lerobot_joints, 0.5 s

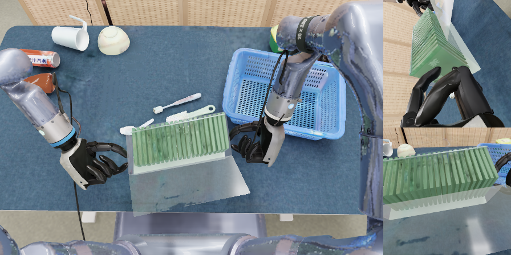R joints 113 -64 -37 -80 10 -68 91, 285 -106 163, 45 71 -54, -40 -38 -83, 17, tips -27 99 107, -49 114 132, -46 76 90, -56 72 72, -63 75 50. L joints -49 -64 -41 -83 -134 79 63, 242 144 171, 40 -84 -35, -48 13 -87, 18, tips 21 96 109, 46 113 133, 39 78 82, 46 78 64, 56 80 46. Camera -2 -6 795, 47 -1 -88, -2 -100 0
{"right_j1.pos": 113.1, "right_j2.pos": -64.0, "right_j3.pos": -36.6, "right_j4.pos": -79.7, "right_j5.pos": 10.1, "right_j6.pos": -67.7, "right_j7.pos": 90.5, "right_grip.pos": 18, "right_thumb_x.pos": -27.3, "right_thumb_y.pos": 98.8, "right_thumb_z.pos": 107.4, "right_index_x.pos": -48.8, "right_index_y.pos": 114.4, "right_index_z.pos": 132.3, "right_middle_x.pos": -45.7, "right_middle_y.pos": 75.7, "right_middle_z.pos": 89.7, "right_ring_x.pos": -56.1, "right_ring_y.pos": 72.3, "right_ring_z.pos": 72.2, "right_little_x.pos": -63.4, "right_little_y.pos": 74.7, "right_little_z.pos": 50.4, "left_j1.pos": -48.8, "left_j2.pos": -64.0, "left_j3.pos": -41.5, "left_j4.pos": -82.9, "left_j5.pos": -134.0, "left_j6.pos": 78.6, "left_j7.pos": 62.5, "left_grip.pos": 19, "left_thumb_x.pos": 20.5, "left_thumb_y.pos": 96.4, "left_thumb_z.pos": 108.8, "left_index_x.pos": 45.9, "left_index_y.pos": 113.3, "left_index_z.pos": 132.9, "left_middle_x.pos": 38.6, "left_middle_y.pos": 78.2, "left_middle_z.pos": 82.5, "left_ring_x.pos": 46.3, "left_ring_y.pos": 78.3, "left_ring_z.pos": 63.6, "left_little_x.pos": 56.4, "left_little_y.pos": 80.4, "left_little_z.pos": 46.3}

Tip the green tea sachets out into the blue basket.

{"right_j1.pos": 117.0, "right_j2.pos": -40.7, "right_j3.pos": -42.1, "right_j4.pos": -99.9, "right_j5.pos": 7.0, "right_j6.pos": -49.6, "right_j7.pos": 83.2, "right_grip.pos": 16, "right_thumb_x.pos": -27.3, "right_thumb_y.pos": 98.7, "right_thumb_z.pos": 107.5, "right_index_x.pos": -48.8, "right_index_y.pos": 114.5, "right_index_z.pos": 132.3, "right_middle_x.pos": -45.7, "right_middle_y.pos": 75.7, "right_middle_z.pos": 89.7, "right_ring_x.pos": -56.0, "right_ring_y.pos": 72.3, "right_ring_z.pos": 72.1, "right_little_x.pos": -63.3, "right_little_y.pos": 74.7, "right_little_z.pos": 50.4, "left_j1.pos": -58.9, "left_j2.pos": -55.2, "left_j3.pos": -49.0, "left_j4.pos": -94.7, "left_j5.pos": -128.8, "left_j6.pos": 68.0, "left_j7.pos": 51.0, "left_grip.pos": 17, "left_thumb_x.pos": 20.7, "left_thumb_y.pos": 96.3, "left_thumb_z.pos": 109.1, "left_index_x.pos": 46.0, "left_index_y.pos": 113.7, "left_index_z.pos": 133.0, "left_middle_x.pos": 38.6, "left_middle_y.pos": 78.2, "left_middle_z.pos": 82.5, "left_ring_x.pos": 46.3, "left_ring_y.pos": 78.3, "left_ring_z.pos": 63.6, "left_little_x.pos": 56.4, "left_little_y.pos": 80.4, "left_little_z.pos": 46.3}
